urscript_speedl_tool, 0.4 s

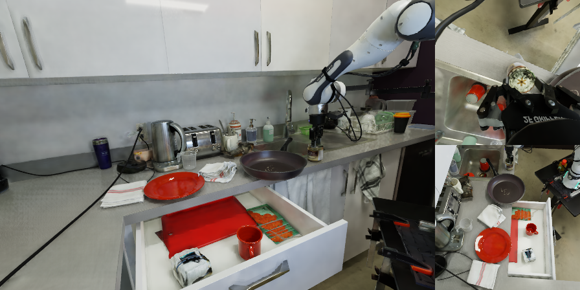R 505 293 979, 0 100 -4, -71 -3 -71, 70. Camera 381, -2 25 97, 100 7 0

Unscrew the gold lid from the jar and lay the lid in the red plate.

speedl(in_tool([0.001, 0.001, -0.085, 0.00, 0.00, 0.00]), a=5)
rq_move(170)
